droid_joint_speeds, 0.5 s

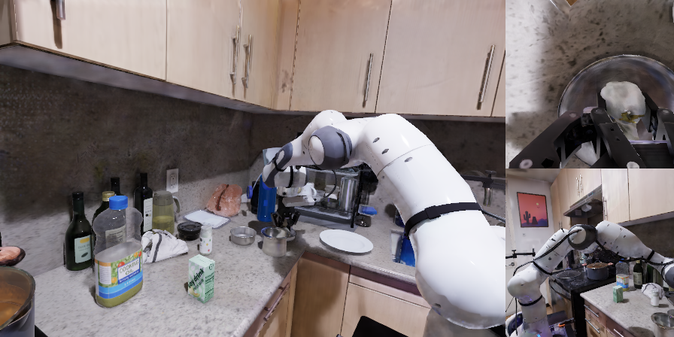R joints -23 45 -20 -82 16 123 -15, 559 -449 32, -4 0 -100, 54 84 -2, 38. Camera 96 488 470, 57 -81 -16, -81 -58 7

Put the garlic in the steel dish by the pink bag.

[0.00, 0.03, 0.01, 0.00, 0.00, 0.03, 0.00, 0.32]
